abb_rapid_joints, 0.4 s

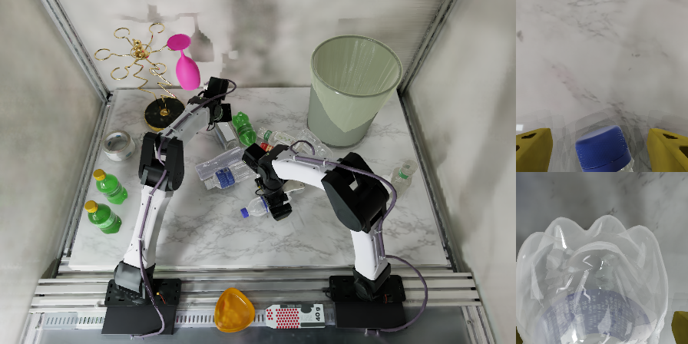R joints 45 114 77 -53 0 108, 262 -55 24, 0 0 -100, -91 -41 0, 87. L joints -18 149 128 -34 -14 -20, 611 135 35, 60 5 -80, 9 -100 1, 54. Camera -164 -10 951, 50 0 -87, -1 -100 -1
T_ROB_R: MoveAbsJ [45.0,114.3,77.2,-52.7,-0.1,108.4], vmax, fine, tool0;
T_ROB_R: g_MoveTo 86.7;
T_ROB_L: MoveAbsJ [-18.2,149.1,128.0,-34.4,-14.2,-19.9], vmax, fine, tool0;
T_ROB_L: g_MoveTo 54.1;

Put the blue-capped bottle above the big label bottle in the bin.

T_ROB_R: MoveAbsJ [45.0,114.3,77.2,-52.3,-0.1,108.7], vmax, fine, tool0;
T_ROB_R: g_MoveTo 82.3;
T_ROB_L: MoveAbsJ [-18.3,149.5,128.3,-35.8,-14.0,-19.8], vmax, fine, tool0;
T_ROB_L: g_MoveTo 54.7;
